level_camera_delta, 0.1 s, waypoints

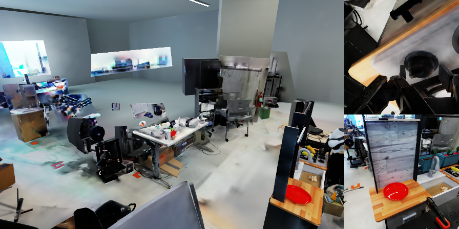R 1489 963 1573, 2 92 40, -97 11 -20, 50. Camera 992, 0 33 94, 100 0 0

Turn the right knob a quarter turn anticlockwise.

R503499496499543519499
